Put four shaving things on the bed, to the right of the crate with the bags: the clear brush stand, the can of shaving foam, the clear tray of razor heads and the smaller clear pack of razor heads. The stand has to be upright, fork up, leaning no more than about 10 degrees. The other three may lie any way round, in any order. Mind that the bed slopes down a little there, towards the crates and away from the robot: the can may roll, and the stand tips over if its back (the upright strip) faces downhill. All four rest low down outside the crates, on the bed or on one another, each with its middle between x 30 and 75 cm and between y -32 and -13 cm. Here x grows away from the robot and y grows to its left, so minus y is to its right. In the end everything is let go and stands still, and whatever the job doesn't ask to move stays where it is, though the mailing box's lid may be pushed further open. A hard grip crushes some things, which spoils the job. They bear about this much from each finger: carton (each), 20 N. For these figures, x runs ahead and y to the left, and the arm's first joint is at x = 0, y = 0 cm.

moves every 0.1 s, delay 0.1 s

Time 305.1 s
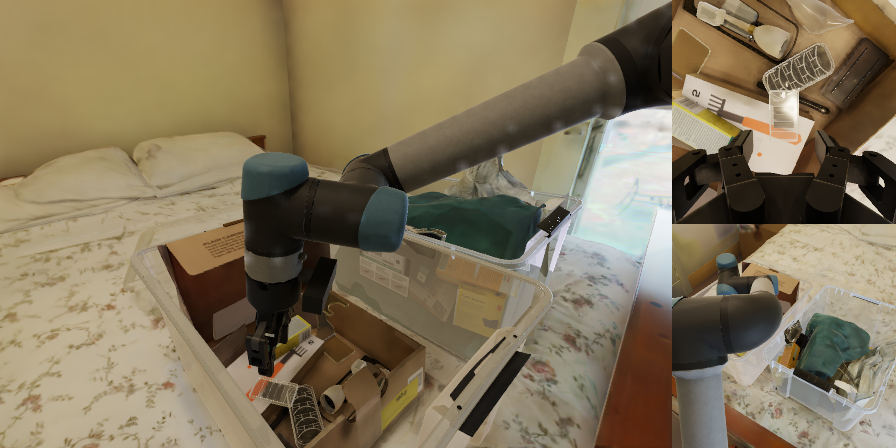C525 R473599346490599504480502402056

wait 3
R499505501
R499510501
R498516501
R498520501
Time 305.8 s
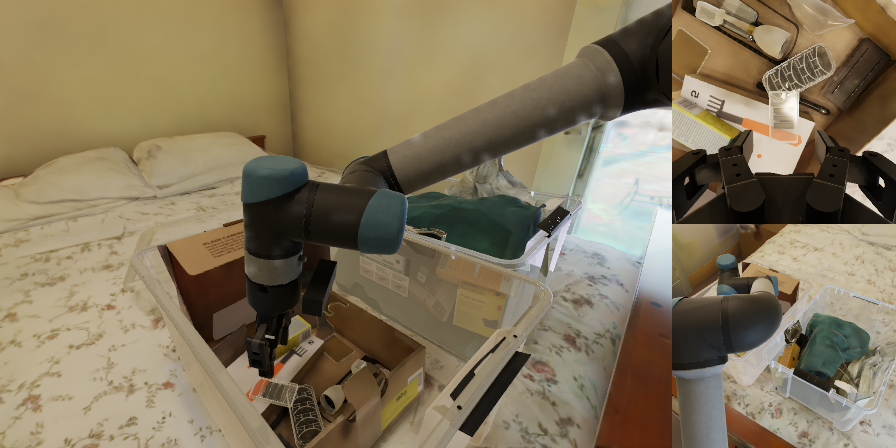C525 R473601346490599504480502402056

R497523501
R497524501
R497525501
R497525501
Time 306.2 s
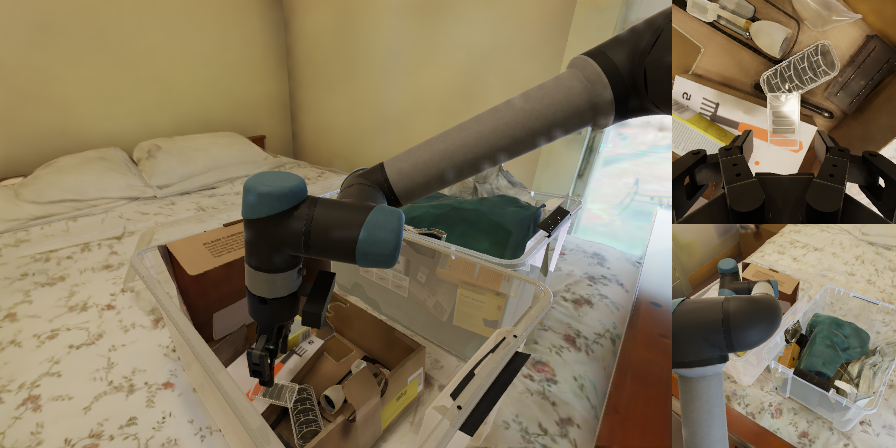C525 R473606346490599504480502402056

R497525502
R497525502
R497525502
R497525502
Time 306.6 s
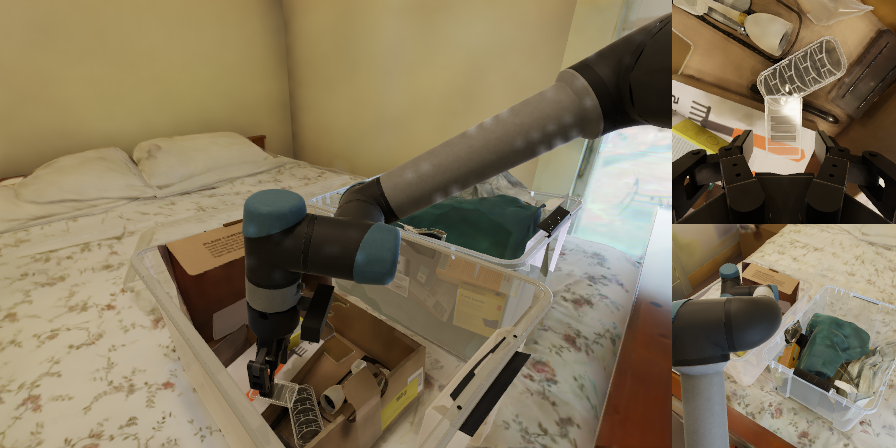C525 R472612346490599504479502402056

R498522501
R498519501
R498514501
R498510501
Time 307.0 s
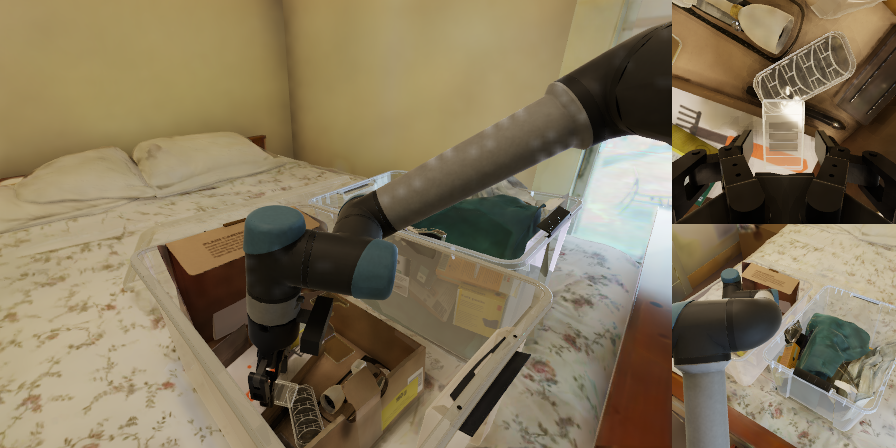C525 R472617346490599504479502402056

R499506501
R499503501
R499501501500499501460
R499500501500499501460
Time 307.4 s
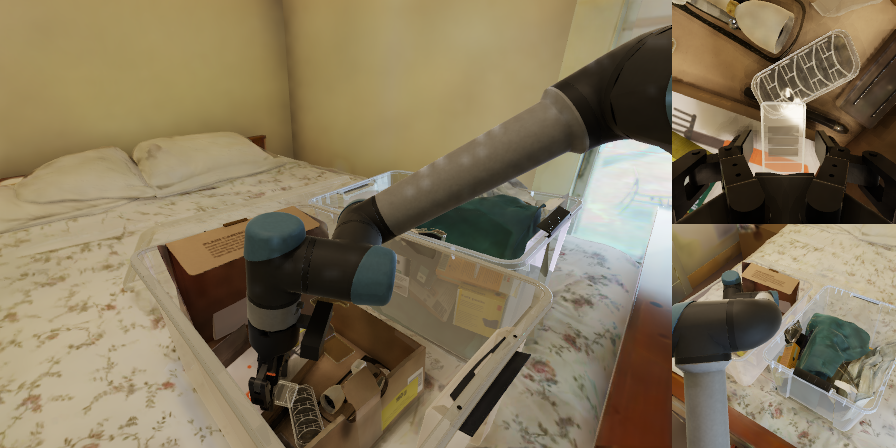C525 R472619346490599504479502402056

R499500501500499501460
R499499501500500500460
R500499500500500500460
R500499500500500500464
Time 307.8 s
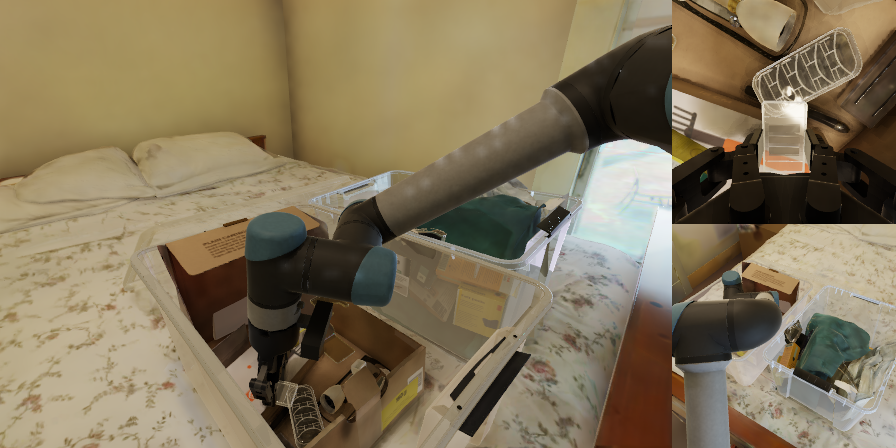C525 R472619347489599504480502402036

R500499500500500500464
R500499500500500500464
R501493500
R501487499
R502481499
R502476499
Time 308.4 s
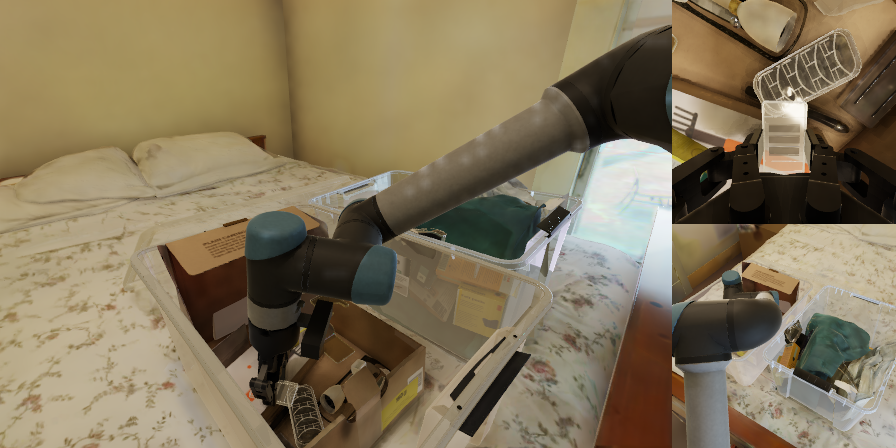C525 R472618347490599504480502402036

R502474499
R502472499
R502472499
R502473499
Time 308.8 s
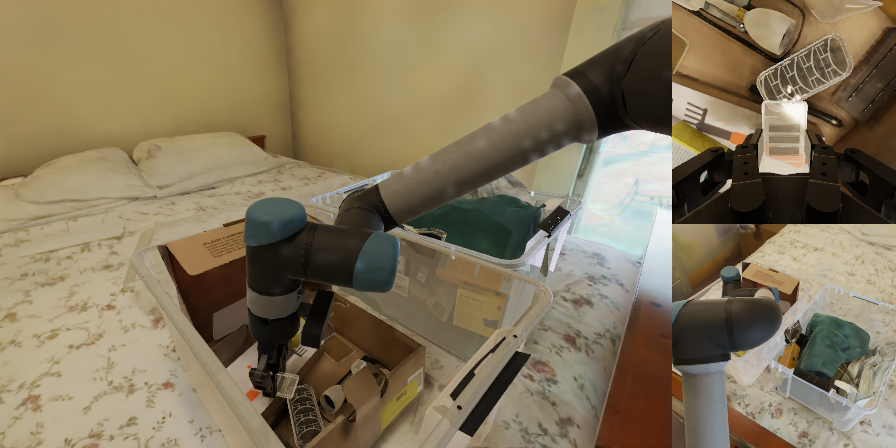C525 R472612346490599504480502402036

R502479499
R501485499
R500490499
R500493499
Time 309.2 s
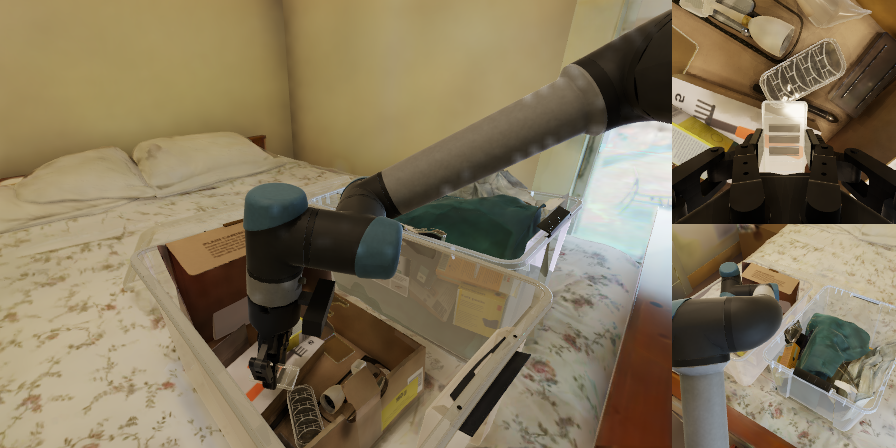C525 R473608346490599504480502402036

R500495499
R500495499
R500497499
hold
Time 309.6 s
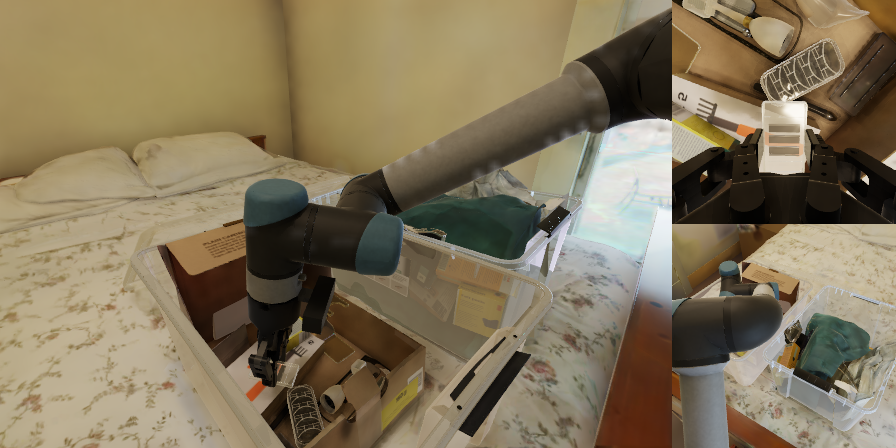C525 R473607346490599504480502402036

hold
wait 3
R504494504
R515474513
R532446526
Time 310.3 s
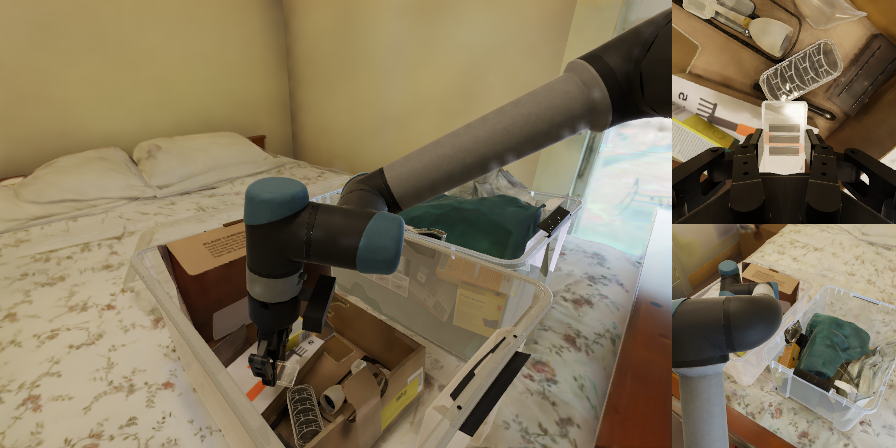C525 R473606346489599504480502402036

R554417539
R576395548
R566413539
R580409539
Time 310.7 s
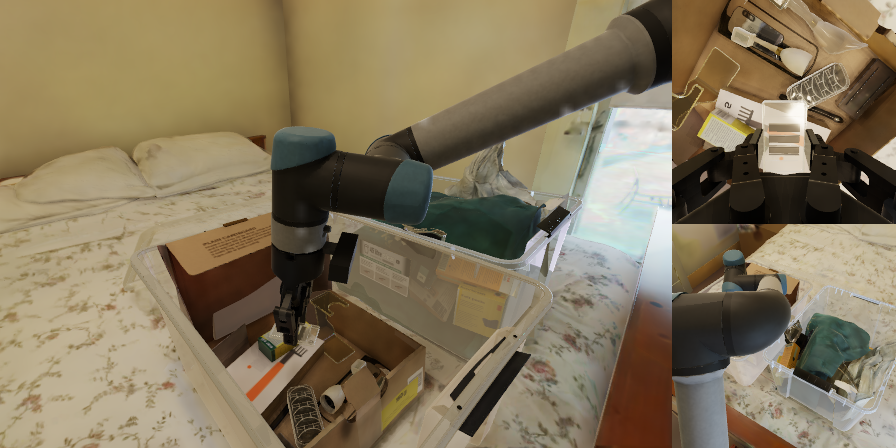C525 R486586356489599504480502402036

R590411535
R573431527
R579434524
R575444518
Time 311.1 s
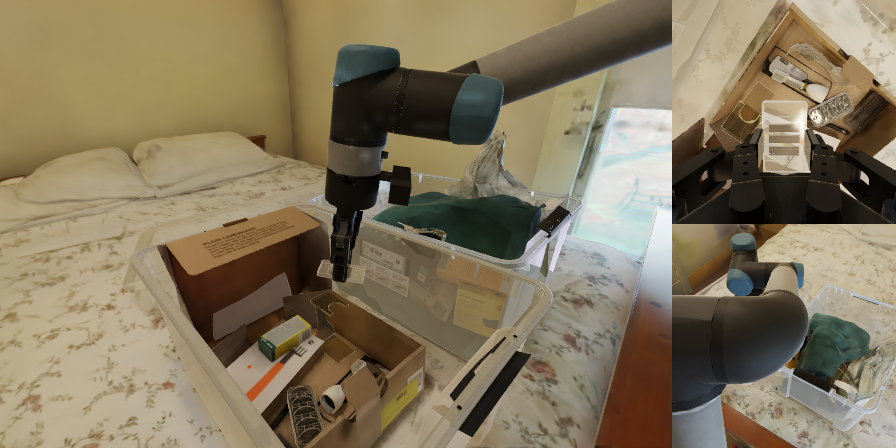C525 R505566363489599504480502402036

R564456514
R546470509
R529482506
R515491503
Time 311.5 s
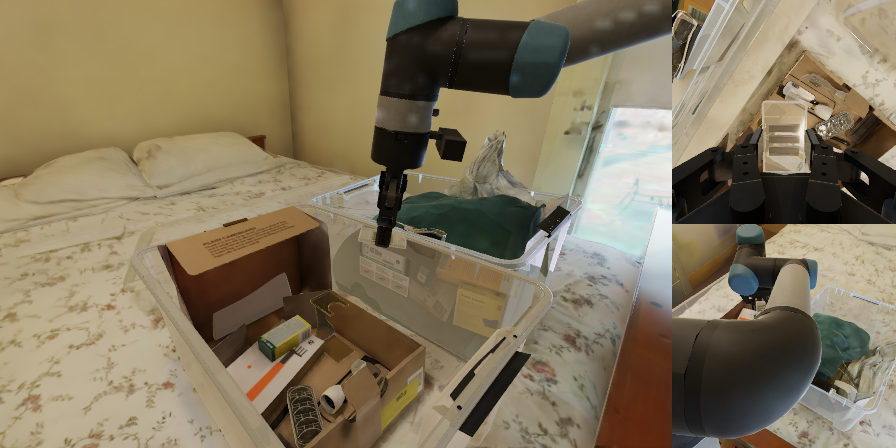C525 R519556366489599504480502402036

R507496502
R503499502
R502500501
hold
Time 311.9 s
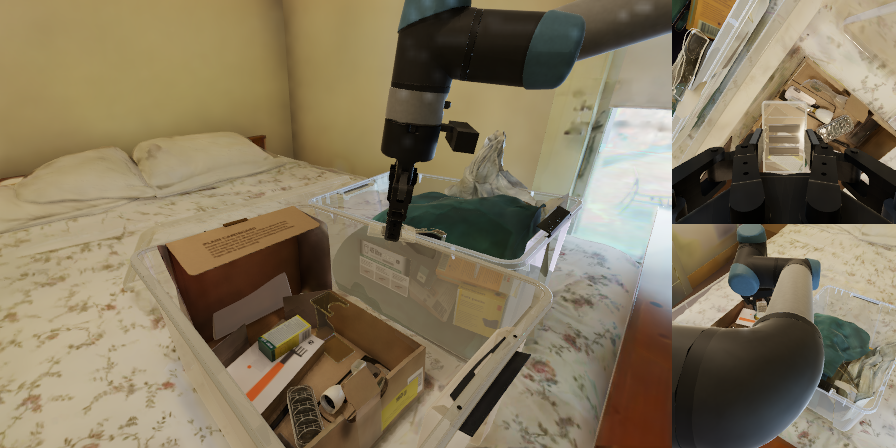C525 R521555366489599504480502402036

hold
R503499507500503500490
R513497526499510499490
R529494552499521499490
